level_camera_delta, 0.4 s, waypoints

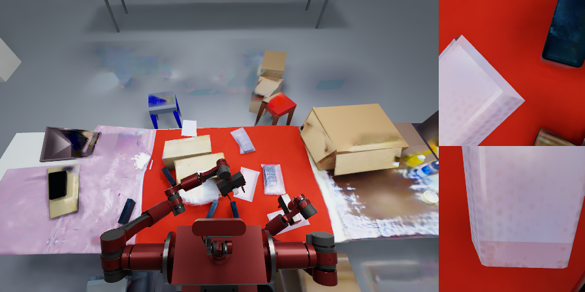R 385 1281 350, -1 100 0, 31 1 -95, 92. L 104 1253 467, 33 91 -26, -87 18 -45, 92. Camera 1381, 0 83 55, 100 0 0

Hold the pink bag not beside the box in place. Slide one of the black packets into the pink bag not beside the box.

R500500500500500500501 L480512481499532521499
